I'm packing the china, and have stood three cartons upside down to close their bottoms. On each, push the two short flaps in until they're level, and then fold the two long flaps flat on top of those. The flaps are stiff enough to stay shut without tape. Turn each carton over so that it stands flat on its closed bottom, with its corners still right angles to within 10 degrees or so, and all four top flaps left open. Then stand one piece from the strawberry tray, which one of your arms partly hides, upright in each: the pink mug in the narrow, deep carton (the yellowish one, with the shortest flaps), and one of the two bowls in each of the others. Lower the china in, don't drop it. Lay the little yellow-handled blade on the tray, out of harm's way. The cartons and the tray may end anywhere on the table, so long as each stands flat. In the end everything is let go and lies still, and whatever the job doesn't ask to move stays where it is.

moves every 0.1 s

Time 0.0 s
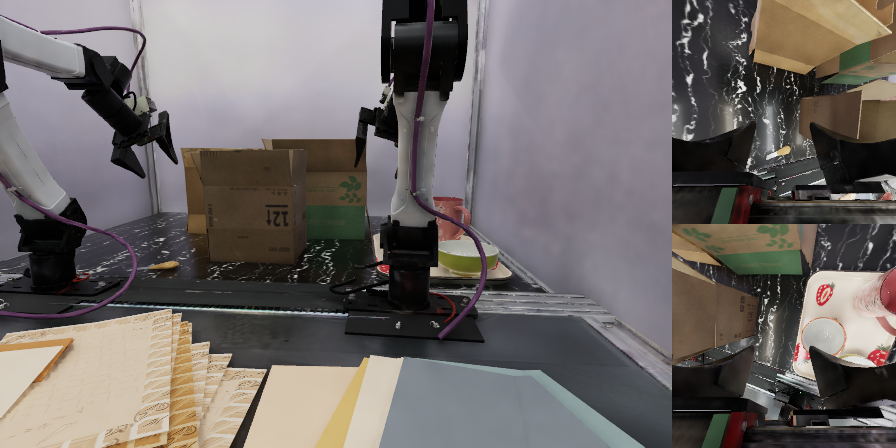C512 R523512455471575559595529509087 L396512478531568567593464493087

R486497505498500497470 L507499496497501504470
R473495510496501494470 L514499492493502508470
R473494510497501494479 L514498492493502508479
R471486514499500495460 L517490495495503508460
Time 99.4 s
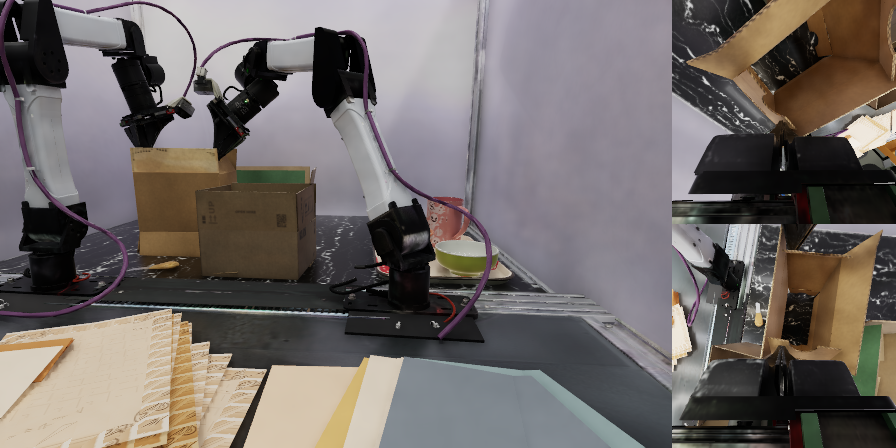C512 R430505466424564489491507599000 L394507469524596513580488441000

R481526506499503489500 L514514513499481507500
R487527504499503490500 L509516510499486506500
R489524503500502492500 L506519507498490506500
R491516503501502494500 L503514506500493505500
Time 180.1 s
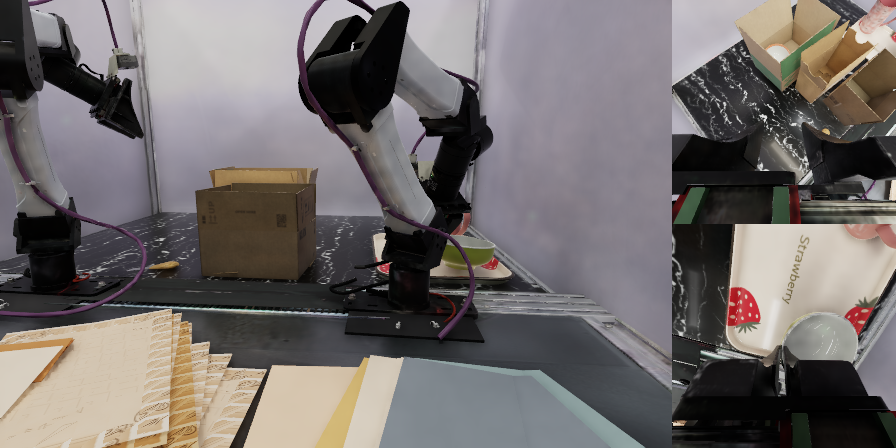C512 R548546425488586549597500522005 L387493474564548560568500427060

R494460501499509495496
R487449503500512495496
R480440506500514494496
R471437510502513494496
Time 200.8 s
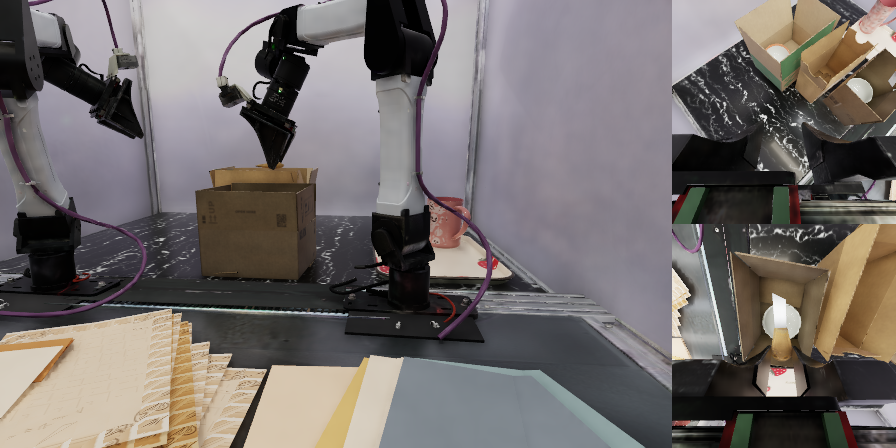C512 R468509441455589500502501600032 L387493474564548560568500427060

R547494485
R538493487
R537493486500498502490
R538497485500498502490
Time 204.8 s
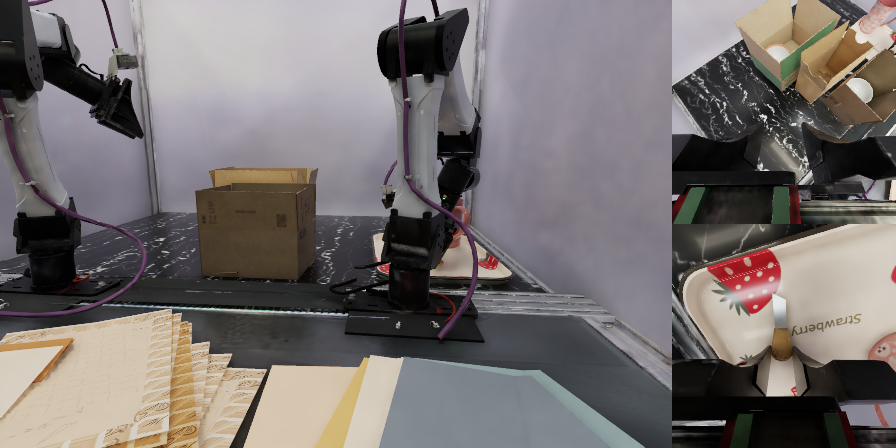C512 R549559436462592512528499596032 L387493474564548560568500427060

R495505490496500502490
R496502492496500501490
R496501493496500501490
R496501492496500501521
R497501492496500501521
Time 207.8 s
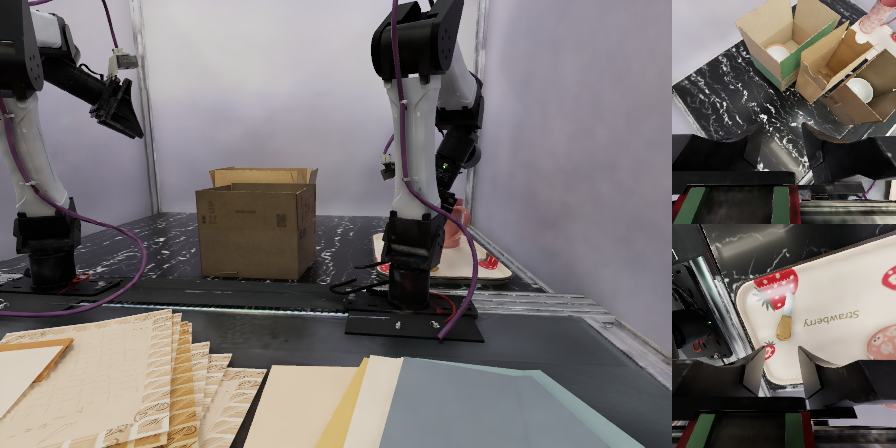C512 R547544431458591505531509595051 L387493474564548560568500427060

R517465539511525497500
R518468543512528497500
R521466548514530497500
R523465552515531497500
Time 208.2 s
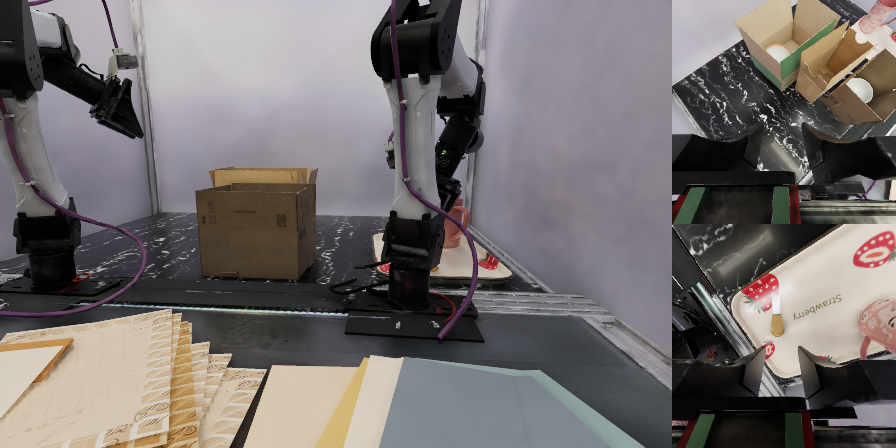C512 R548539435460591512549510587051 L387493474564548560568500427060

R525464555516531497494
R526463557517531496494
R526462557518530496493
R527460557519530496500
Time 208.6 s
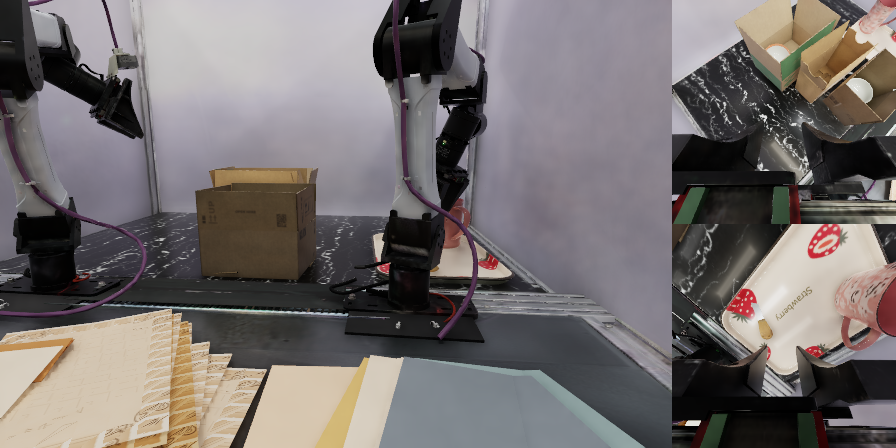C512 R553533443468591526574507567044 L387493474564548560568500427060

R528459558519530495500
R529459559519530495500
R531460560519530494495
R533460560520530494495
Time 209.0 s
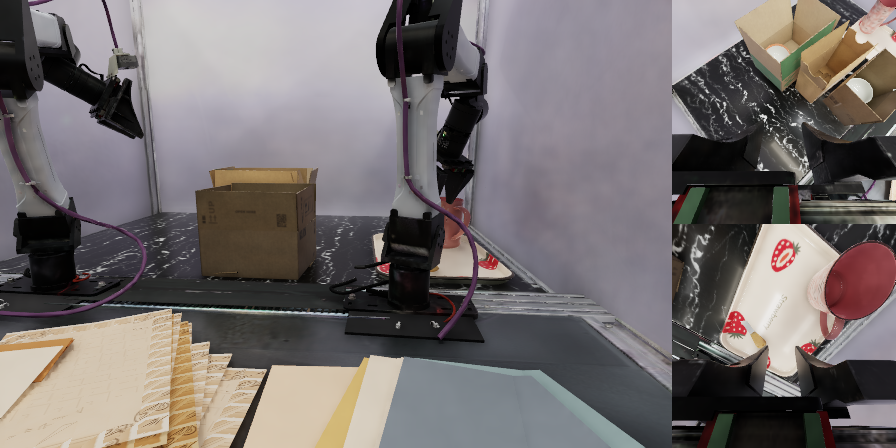C512 R558529452476589538589505545040 L387493474564548560568500427060

R536461561520530493494
R537460561521530493500
R539461563521529492500
R532463554520522492500
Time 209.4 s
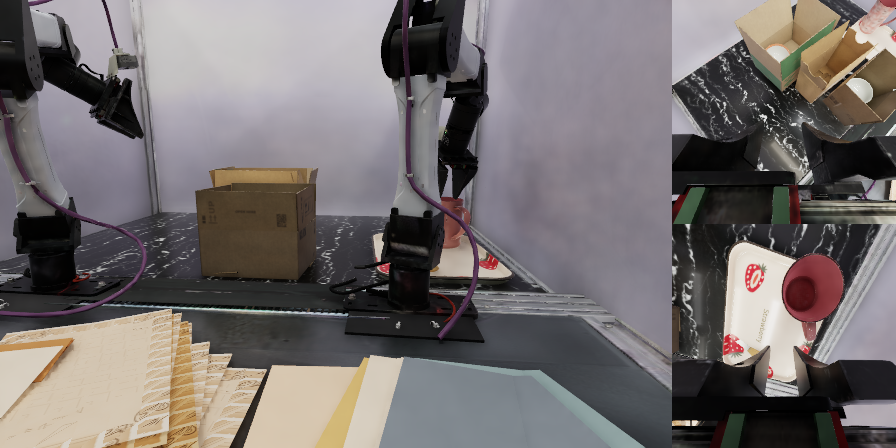C512 R563527460486588544597503523036 L387493474564548560568500427060

R533463555520522492500
R534465554521521492500
R536466557522521492500
R535468555522519492500
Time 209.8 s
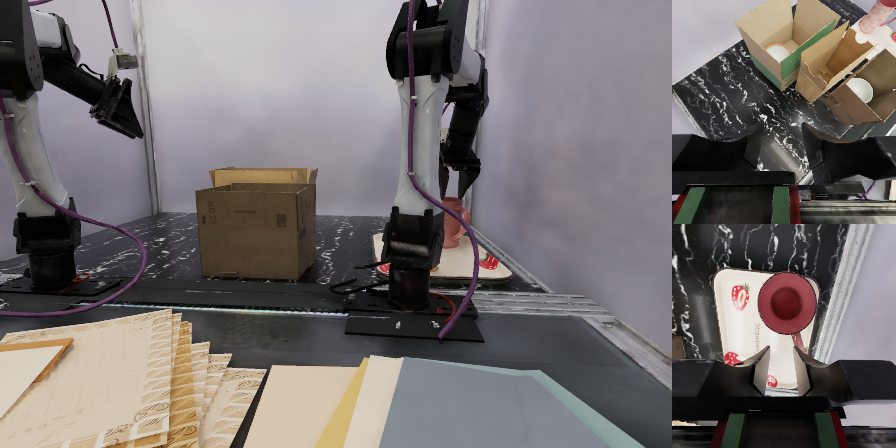C512 R569529467496587548600503502036 L387493474564548560568500427060

R530465549521514492500
R529465545520510491500
R527465542519508491500
R527466540518507491500
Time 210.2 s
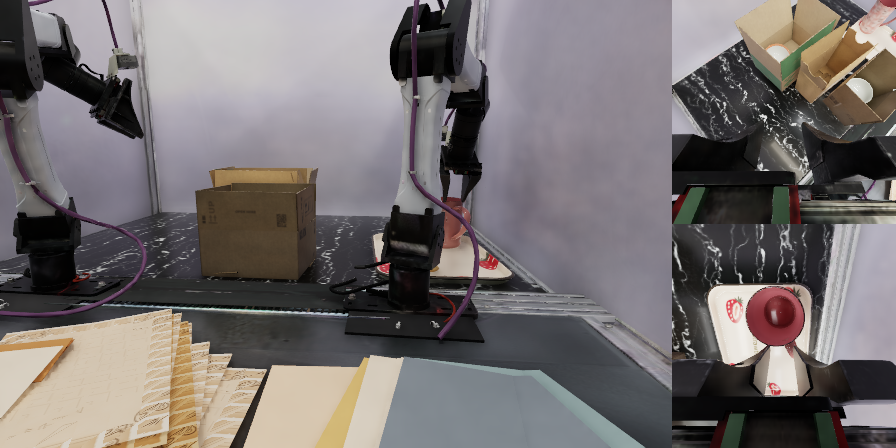C512 R571531471500587550600504493036 L387493474564548560568500427060

R527467538518506491500
R527468538517506491500
R528470538517505491500
R529472539517505491500
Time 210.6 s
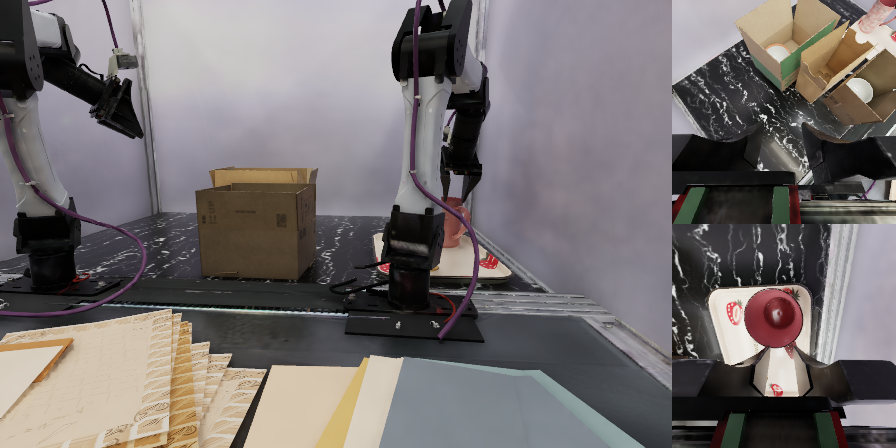C512 R572531472500586550599506491036 L387493474564548560568500427060

R529473538517505491500
R528473536517505490500
R527473535516504490500
R527473535516503489500
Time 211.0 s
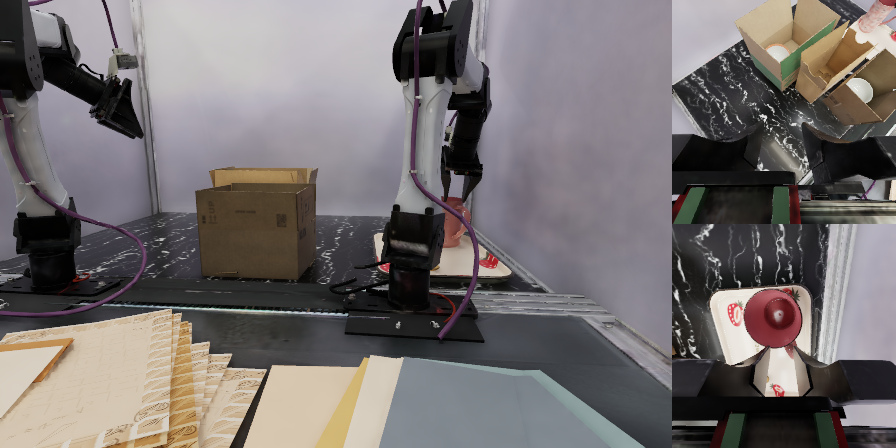C512 R573531472500586551599507489036 L387493474564548560568500427060

R526473535516503489500
R526473535516503489500
R525473533516503489500
R523474531515502490500
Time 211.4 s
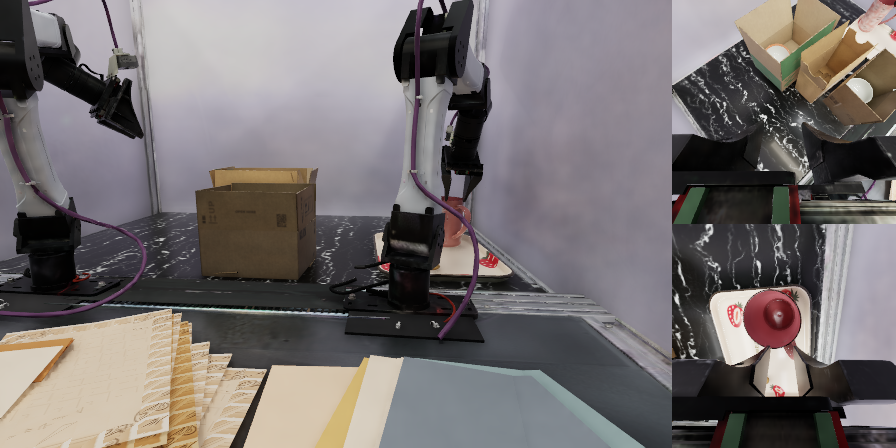C512 R574530474501585552599507488036 L387493474564548560568500427060

R523474530515502490500
R522474528514502490500
R517476523513501492500
R509480515510500494500
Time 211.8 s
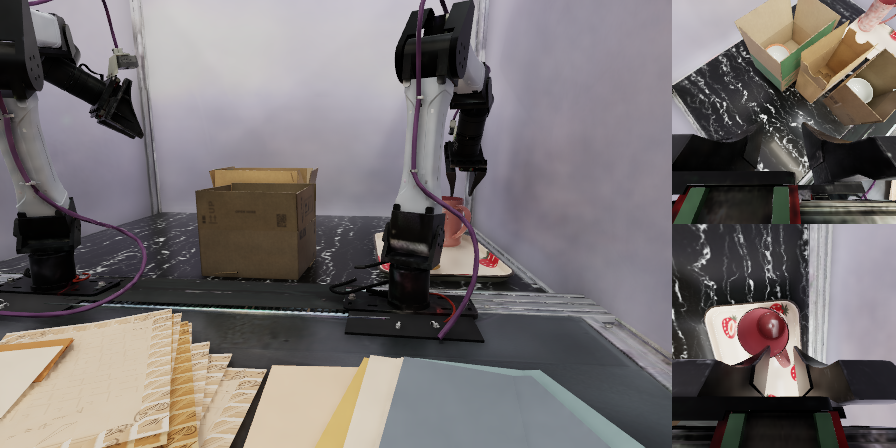C512 R579527479508581558599500486036 L387493474564548560568500427060

R504486509507500497500
R500490504504500498500
R498493501
R497494499
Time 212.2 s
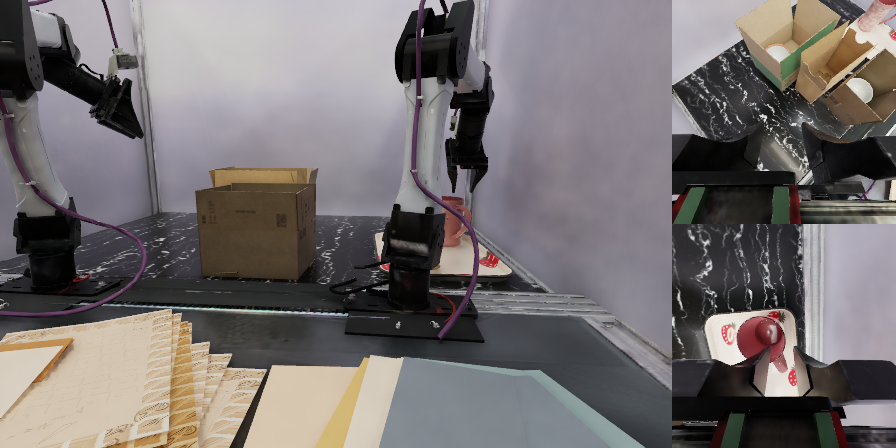C512 R580526482510578562599499486036 L387493474564548560568500427060

R497495498
R497496498
R498499498
R498502498
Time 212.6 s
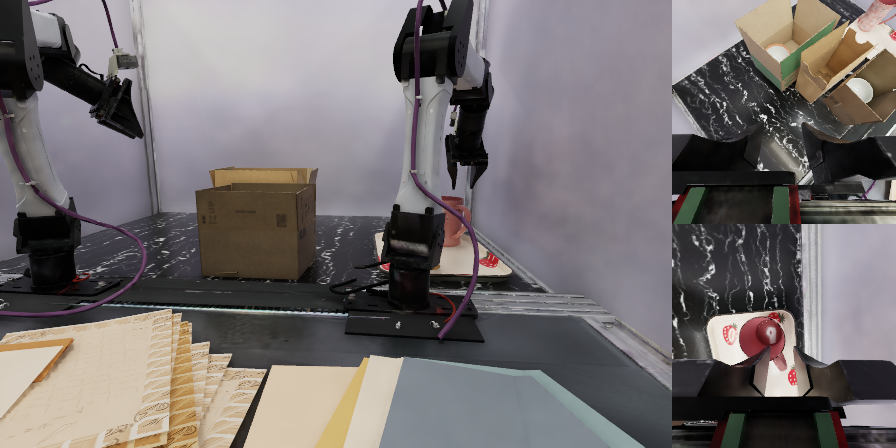C512 R580523481511577563599498486036 L387493474564548560568500427060

R498504498
R498504498
R499504498
R499504498
R499504498
R498504498
R499504498
R499504498
R502510507501496500500
R504517516503493499500
R504525516503493499500
R505533515502494499500
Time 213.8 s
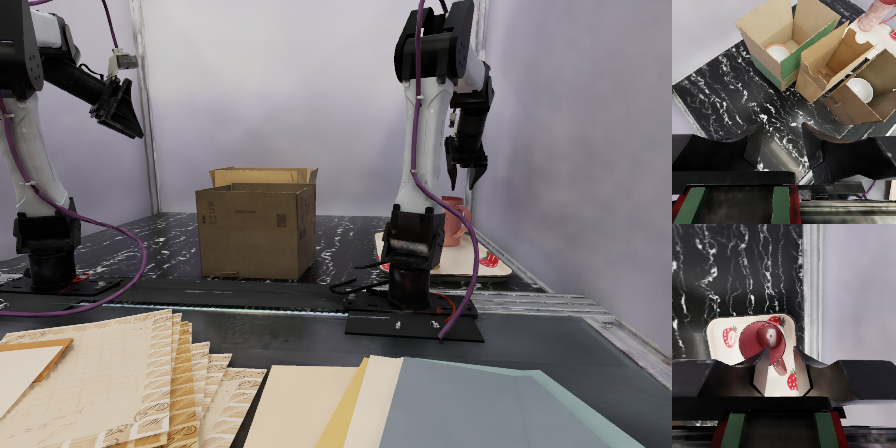C512 R580526484509576565599498488036 L387493474564548560568500427060

R503536509500496500500
R503532507500497499500
R503527506501497499500
R502526504500497500500
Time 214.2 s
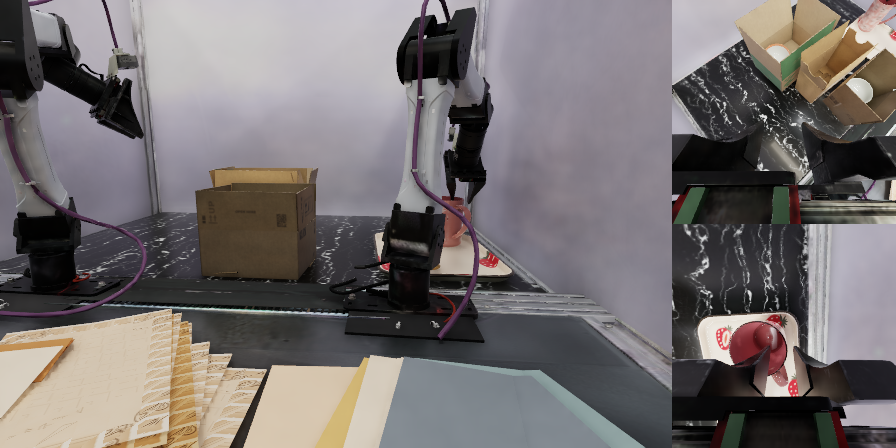C512 R580533484507577564599499489036 L387493474564548560568500427060

R502520504500497500500
R502516504500497499500
R502512504500497499464
R502511503500497499464
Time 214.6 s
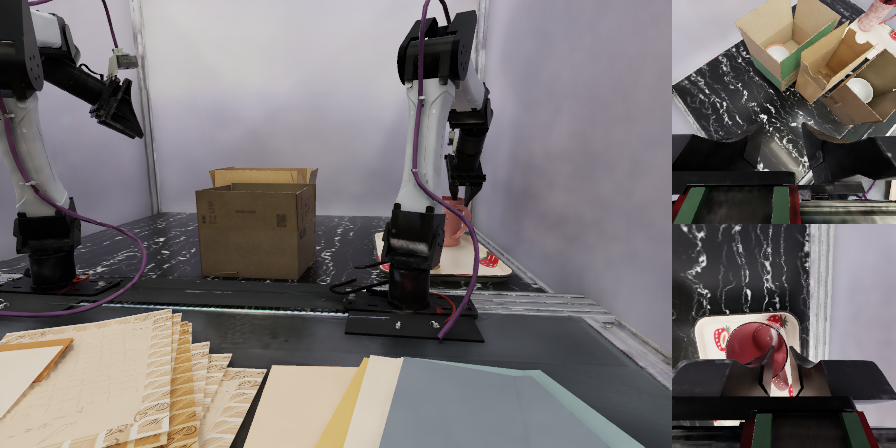C512 R580535484507577564599499489014 L387493474564548560568500427060

R502510503500497499477
R500511502
R500511502
R500511502
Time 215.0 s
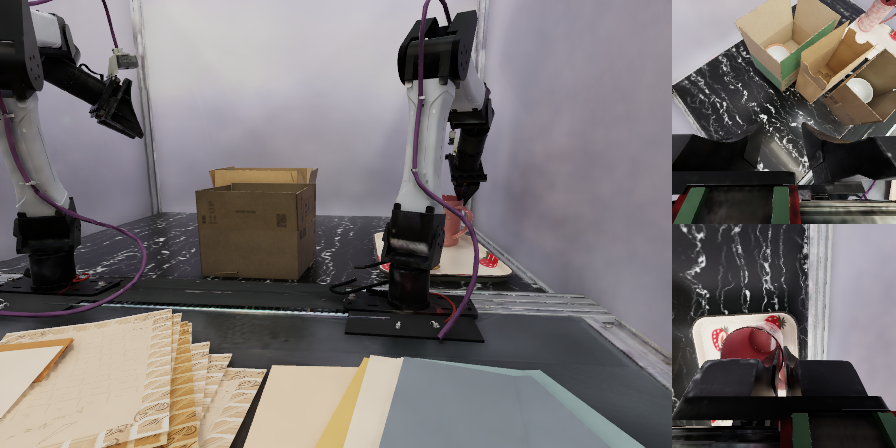C512 R581535484507576564599499490005 L387493474564548560568500427060

R498500499498498501496
R496489495496499502496
R494481494496499502496
R492474495497499502496
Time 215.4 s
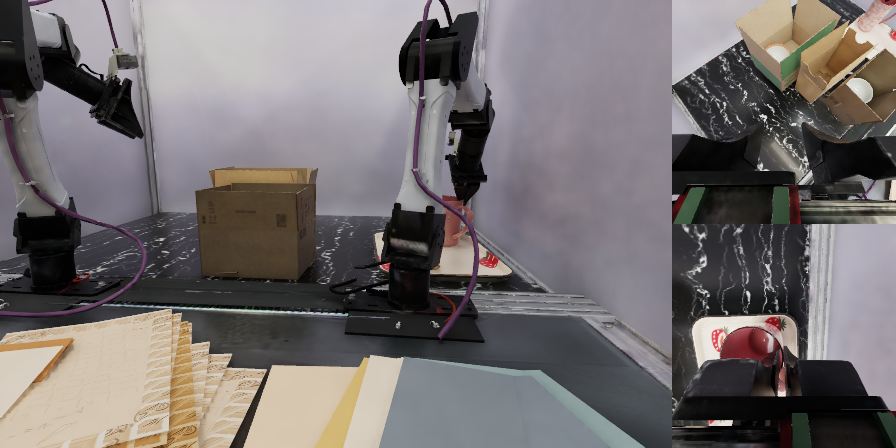C512 R581535485506577564600499492005 L387493474564548560568500427060

R487469494498499502496
R485464496
R477453499501498502496
R470443499503497502496
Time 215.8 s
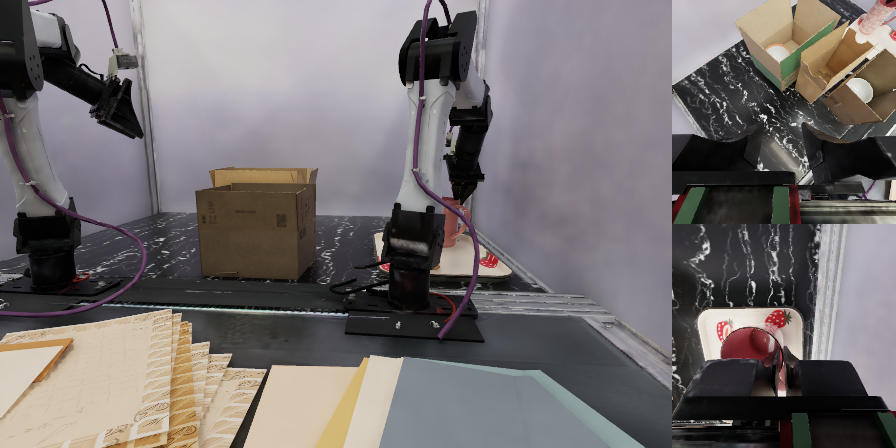C512 R577535482501581559600503495005 L387493474564548560568500427060

R458428502505495502496
R467431503508497500496
R460420503510496500496
R472429501511499500496
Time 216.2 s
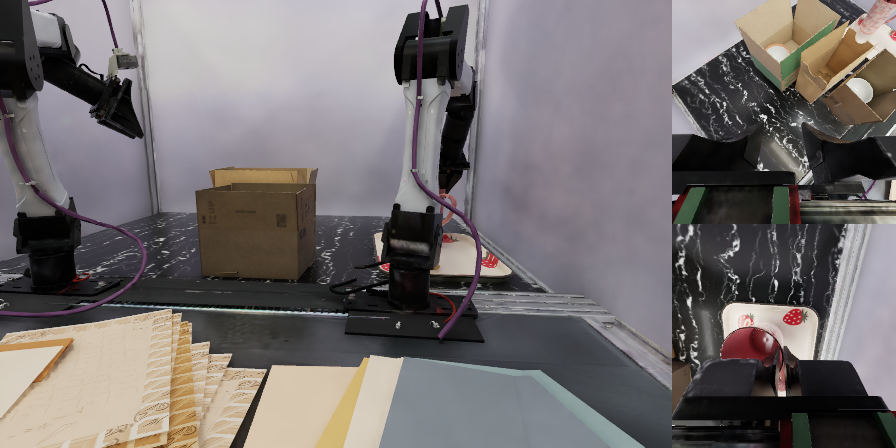C512 R567528483495582556600504502005 L387493474564548560568500427060

R461424501511497501496
R470434501511499501496
R457428501511496501496
R468435500511498501496
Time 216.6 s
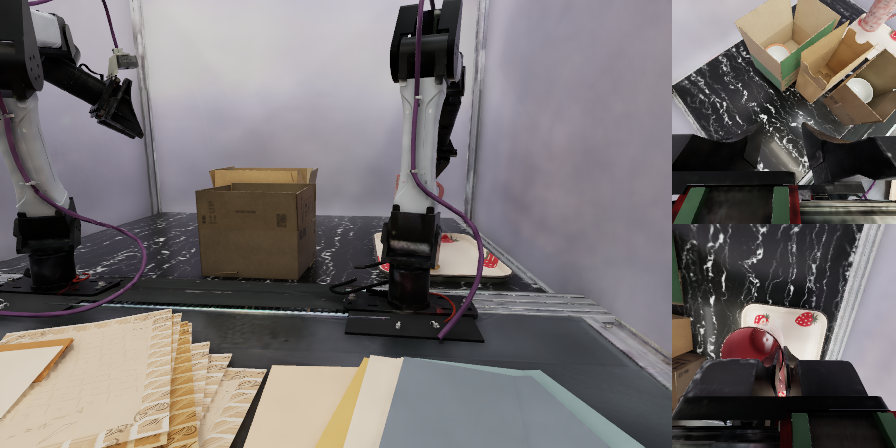C512 R558521484491582557600505508005 L387493474564548560568500427060

R457429500512496502496
R468436498512498501496
R457430497512496502496
R467436497511498502496
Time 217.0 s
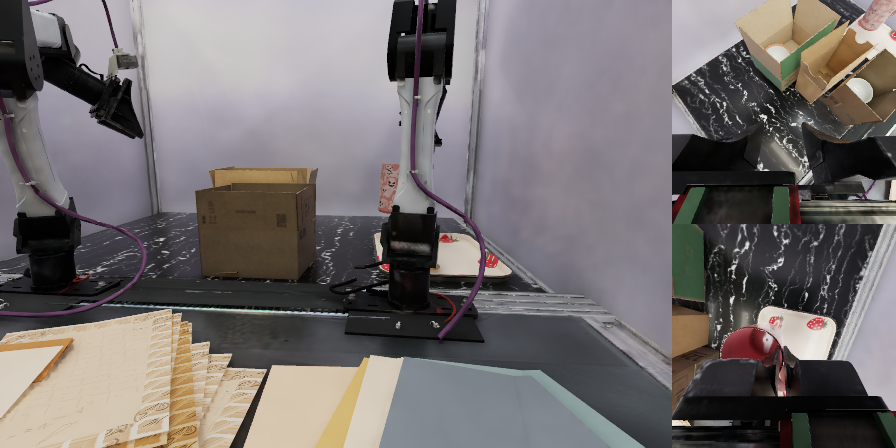C512 R548514485486581557599506515005 L387493474564548560568500427060

R456430496512496502496
R468437495512498502496
R456432494512496502496
R455431493512496503496
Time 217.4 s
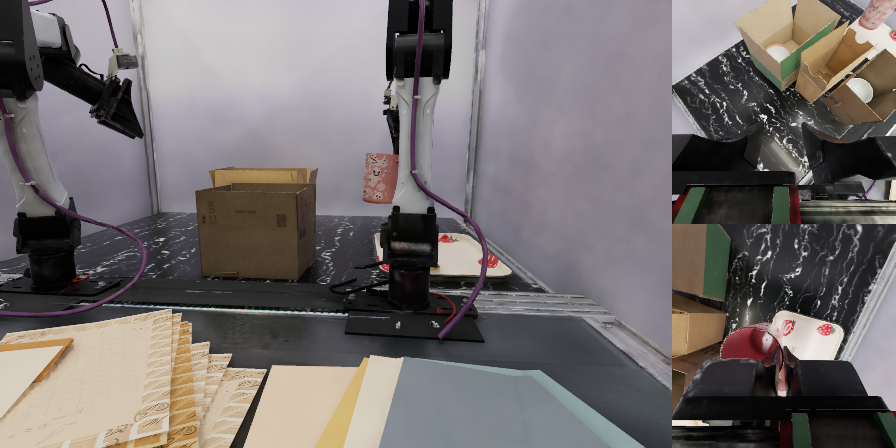C512 R538508486481580557597506523005 L387493474564548560568500427060

R464435493512498503496
R464438492512498503496
R466441490510498504496
R472444490510499503496
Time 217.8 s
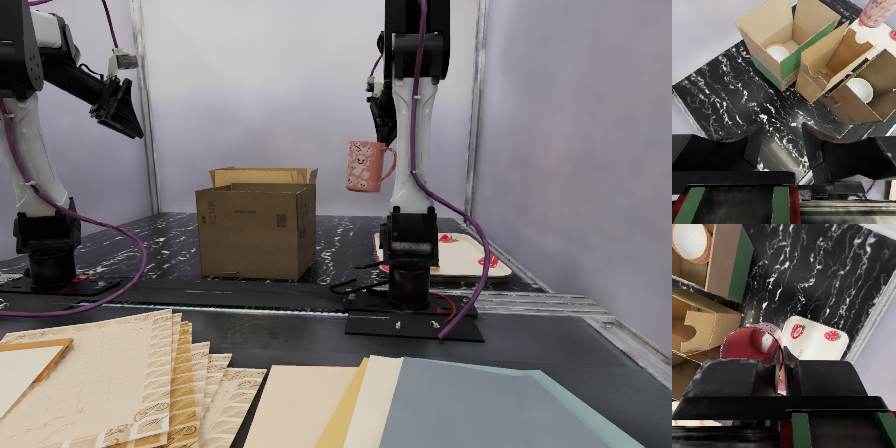C512 R528500487477578558595506530005 L387493474564548560568500427060

R465441493511498504496
R463445494511497504496
R458445493510497504496
R467452494509498504496
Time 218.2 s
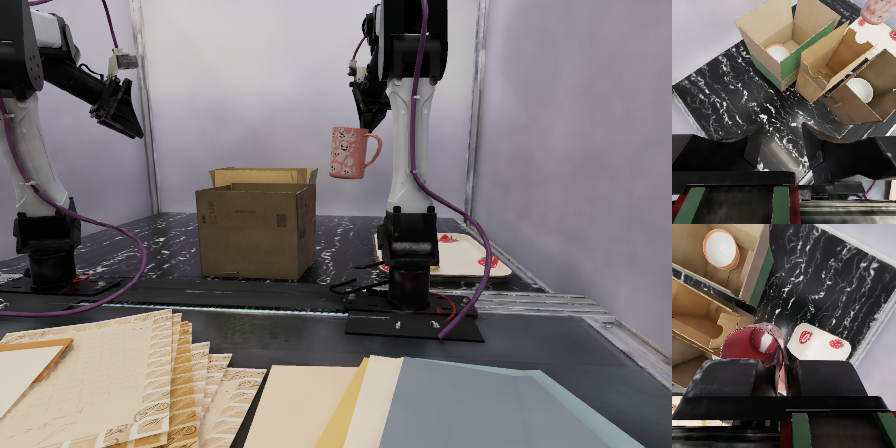C512 R516492487471575559592505538005 L387493474564548560568500427060

R467454495509499504496
R467455495508499504496
R460452496509497504496
R466453495510498505496
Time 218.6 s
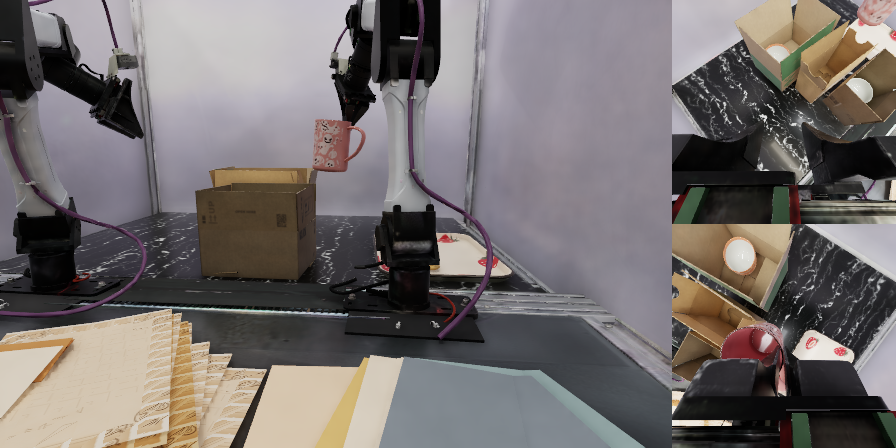C512 R507489488468575558590505543005 L387493474564548560568500427060

R465455494510498505496
R466457493510499505496
R460456496511498505496
R465458496511498506496
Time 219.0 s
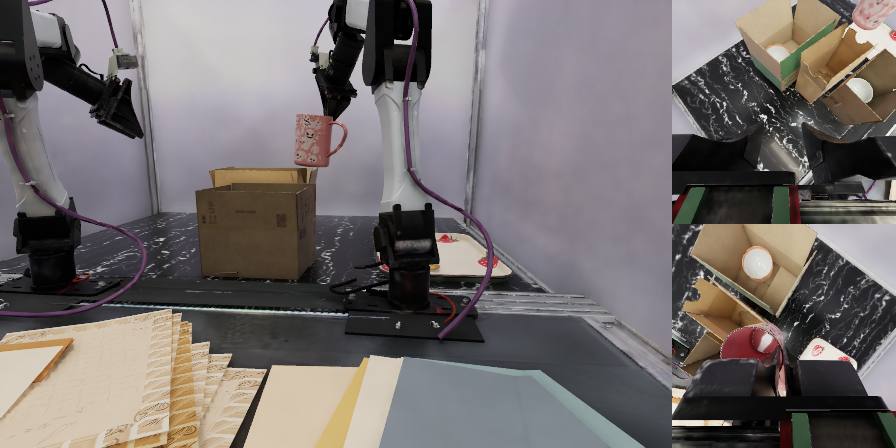C512 R496486488464574557587503550005 L387493474564548560568500427060

R465460496511498506496
R466460497511498506496
R460459498512497505496
R465459497512498506496
